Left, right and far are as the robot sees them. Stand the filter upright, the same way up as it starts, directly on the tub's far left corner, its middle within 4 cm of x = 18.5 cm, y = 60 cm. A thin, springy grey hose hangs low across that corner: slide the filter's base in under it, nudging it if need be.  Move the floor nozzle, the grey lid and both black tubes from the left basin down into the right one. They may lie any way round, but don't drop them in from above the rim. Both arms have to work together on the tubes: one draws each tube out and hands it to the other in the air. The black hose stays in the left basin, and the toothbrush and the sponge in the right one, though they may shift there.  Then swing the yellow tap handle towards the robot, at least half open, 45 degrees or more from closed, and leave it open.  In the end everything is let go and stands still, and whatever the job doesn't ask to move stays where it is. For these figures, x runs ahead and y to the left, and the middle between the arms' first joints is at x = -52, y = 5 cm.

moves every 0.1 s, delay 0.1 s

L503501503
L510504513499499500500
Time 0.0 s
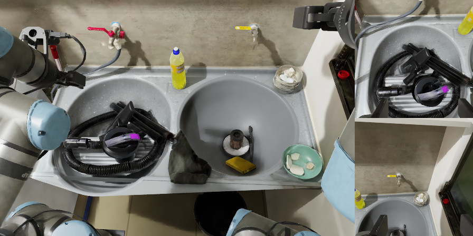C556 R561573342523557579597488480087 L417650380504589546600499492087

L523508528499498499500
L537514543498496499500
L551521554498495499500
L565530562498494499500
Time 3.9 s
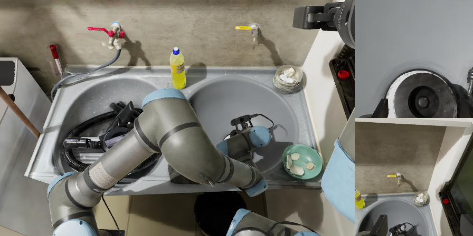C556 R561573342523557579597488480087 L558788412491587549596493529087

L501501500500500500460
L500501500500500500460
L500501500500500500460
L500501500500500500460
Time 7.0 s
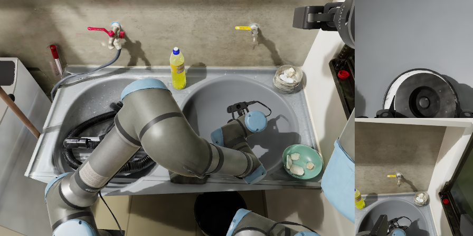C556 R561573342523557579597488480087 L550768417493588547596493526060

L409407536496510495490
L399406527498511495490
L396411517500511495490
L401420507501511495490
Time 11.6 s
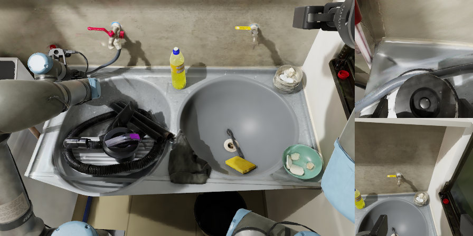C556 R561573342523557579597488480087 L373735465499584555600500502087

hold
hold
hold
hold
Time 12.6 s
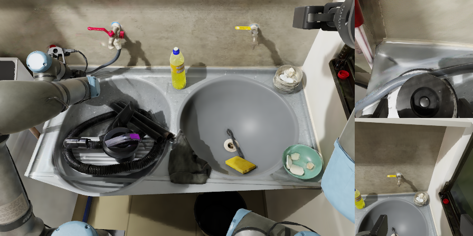C556 R561573342523557579597488480087 L373732464499584554600500502087

L501484496
L500484496
L500484496
L500484496
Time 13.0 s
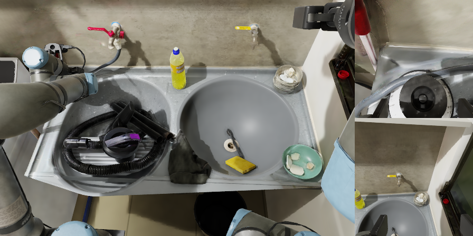C556 R561573342523557579597488480087 L373726463499584554600500502087

L501490498
L500496499
hold
hold
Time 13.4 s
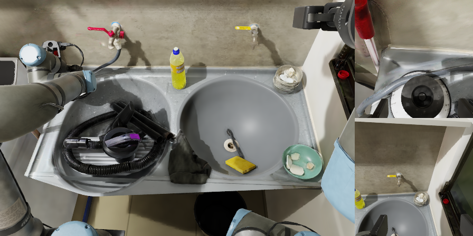C556 R561573342523557579597488480087 L373723462499584554600500502087

L509500497499502501500
L533499486495510504500
L565498467490522507500
L591497445486533511500
L604498423483542513500
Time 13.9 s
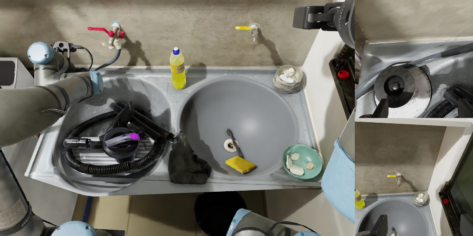C556 R561573342523557579597488480087 L387723455502588548599506485087

L604500404481548515500
L594503389480551515500
L576507383481551515500
L556509386482549513500
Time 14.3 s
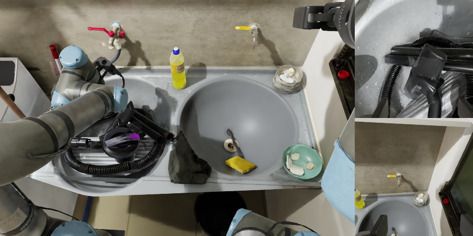C556 R561573342523557579597488480087 L422723420506597522571511431087

L536510399485544511500
L520509421488534508500
L509506450493522506500
L503503478496509503500
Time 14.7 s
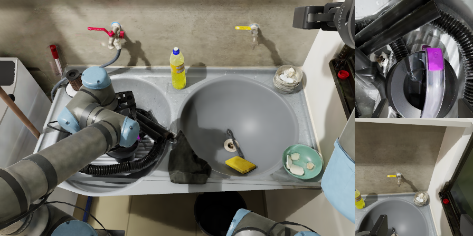C556 R561573342523557579597488480087 L435726386500600503527503404087

L500501494
hold
hold
hold
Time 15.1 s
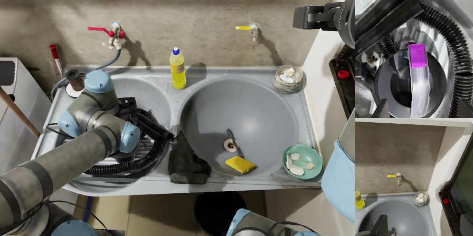C556 R561573342523557579597488480087 L435727382498600501522501403087

hold
L500506500500500500472
L500512500500500500472
L499517500500500500474
L499518500499500501490
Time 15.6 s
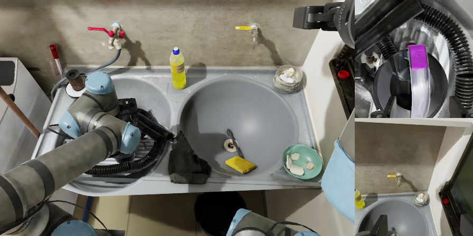C556 R561573342523557579597488480087 L435729382498600501522501403064

L499518499
L499518499
L499517499
L499516500
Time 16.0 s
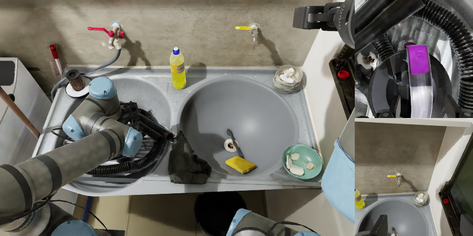C556 R561573342523557579597488480087 L435735382497600500522501403059

L499510500
L499505500499500501460
L499501499500500501460
L499500500500500501460
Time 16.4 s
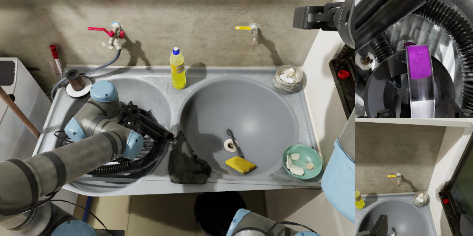C556 R561573342523557579597488480087 L435738382497600499522500403050

L500500500500500500460
L500500500500500500471
L500500500500500500471
L500500500500500500471
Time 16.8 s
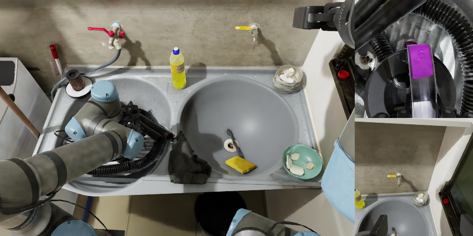C556 R561573342523557579597488480087 L435738382496600499522500403029

hold
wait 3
L500494500
L500488500
L500483500
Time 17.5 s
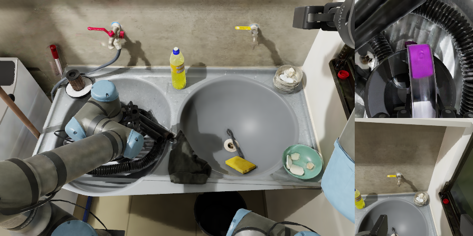C556 R561573342523557579597488480087 L435737382496600499522500403029

L500483500
L500482500
L500482501
L500482501
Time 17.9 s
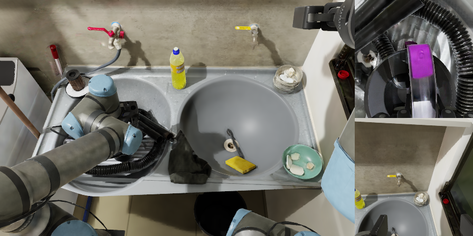C556 R561573342523557579597488480087 L435731382496600499522500403029

L500486500
L500492500
L500497500
hold
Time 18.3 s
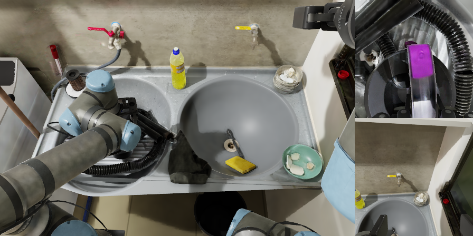C556 R561573342523557579597488480087 L435727382496600499522500403029

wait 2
L507496504500503500490
L524486513500511500490
L548472523499523499490
L569460529498533499490
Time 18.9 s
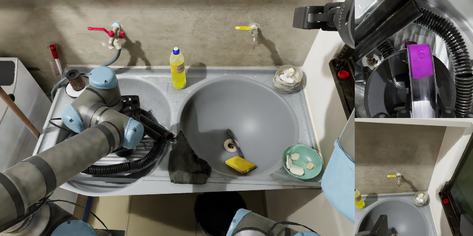C556 R561573342523557579597488480087 L440724385496600499515500401029

L583453528497539499490
L588451523497540500490
L584454515497537500490
L570462507498531500490
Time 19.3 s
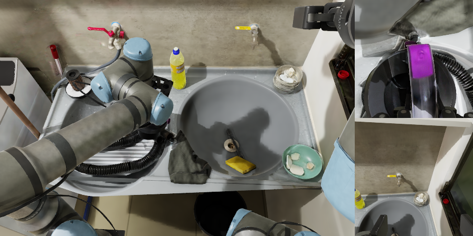C556 R561573342523557579597488480087 L469707394497600498468497405029

L546475502499520500490
L521489500499510500490
L505498500
hold
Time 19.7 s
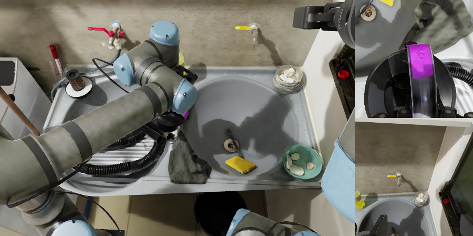C556 R561573342523557579597488480087 L484699395496600497447495415029

hold
hold
L504504503501502499490
L516514510501507498490
L534530520502515497490
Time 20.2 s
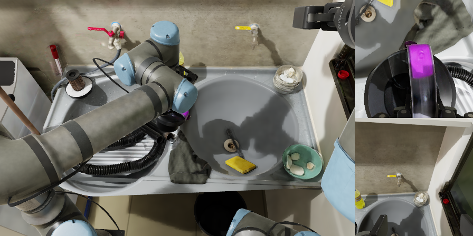C556 R561573342523557579597488480087 L485700396497600497446496416029

L552547528502523496490
L564561533504529495490
L570572533505533495490
L572581530506536495490
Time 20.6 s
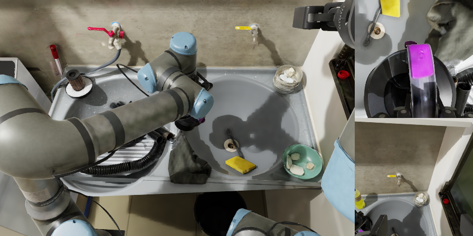C556 R561573342523557579597488480087 L503717406502600501424502435029

L570585524506537495490
L564586517506535495490
L555581511507532496490
L544572506507528497490
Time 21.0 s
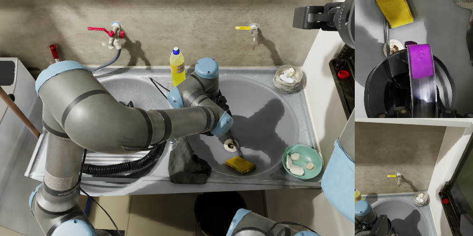C556 R561573342523557579597488480087 L527747414510599506404511474028

L532556502505522498490
L519536500503514499490
L509516499501506499490
L503504499
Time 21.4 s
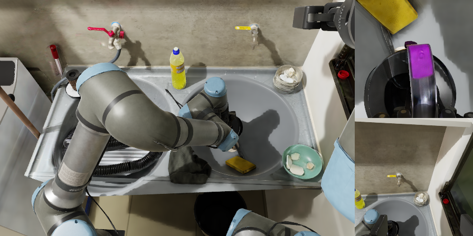C556 R561573342523557579597488480087 L538765415514599509401514500028

hold
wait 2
L500506500
L500512500
L500517500
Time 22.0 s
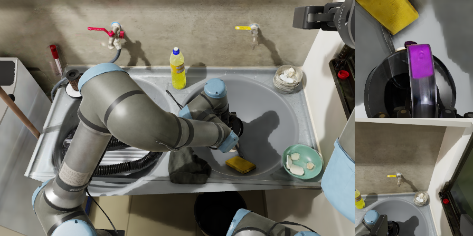C556 R561573342523557579597488480087 L538767415515598509401515500028

L500518500
L500518500
L500518500
L500516500
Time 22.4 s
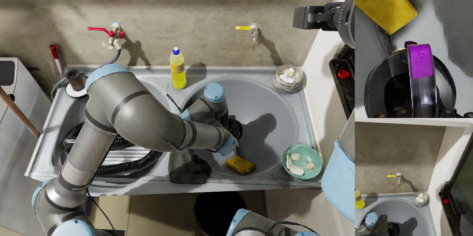C556 R561573342523557579597488480087 L538773415515598509401515500028

L501514500
L501508500500500500533
L501503500500500500533
L501500500500500500533
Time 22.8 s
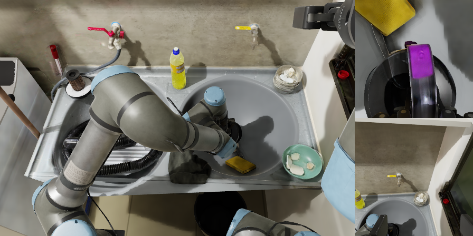C556 R561573342523557579597488480087 L538777415515599509401515500033

L501500500500500500524
L500500500500500500511
hold
hold
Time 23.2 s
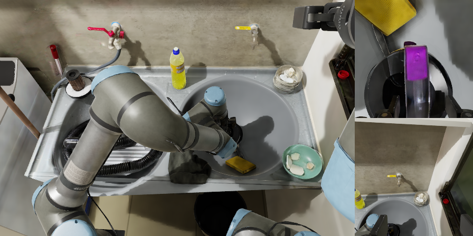C556 R561573342523557579597488480087 L538777415515599509401515500061

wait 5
L499494500
L498488499
L498482499
L498481499
L498482499
L498482499
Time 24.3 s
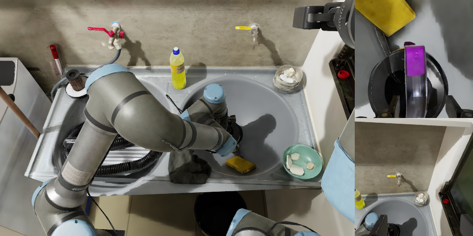C556 R561573342523557579597488480087 L538772414514599509401514500061

L498482499
L499484499
L499490500
L500496500
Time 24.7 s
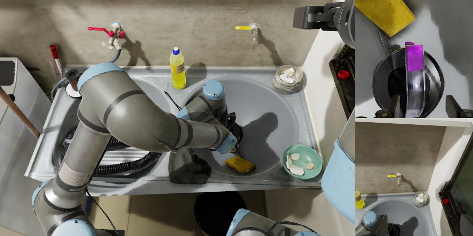C556 R561573342523557579597488480087 L537767414514599509401514500061

hold
hold
L501498500
L501498500
L501498500
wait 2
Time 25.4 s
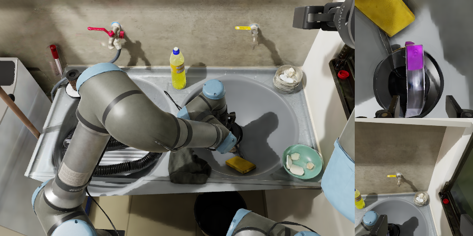C556 R561573342523557579597488480087 L537766414515599509401515500061

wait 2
L496497501500498500500
L482489501498492499500
L462478502496483498500
L442467500493474497500
L429461497492468497500
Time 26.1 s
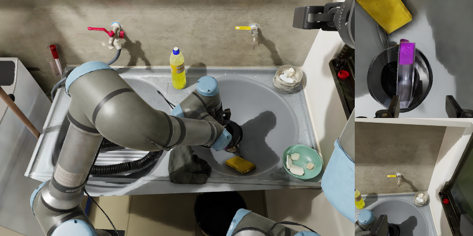C556 R561573342523557579597488480087 L529761414515599508402516487061

L421458491490465497500
L417459486490463497500
L419462481490463496500
L425468477491465497500
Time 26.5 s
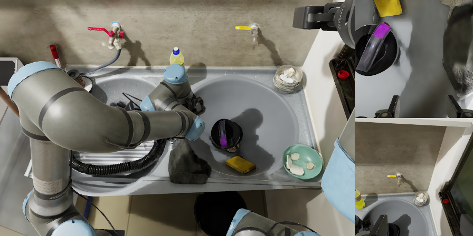C556 R561573342523557579597488480087 L501746411517599503418516445061

L436474476492469497500
L450481479493476498500
L468489486496484499500
L486496493498493500500
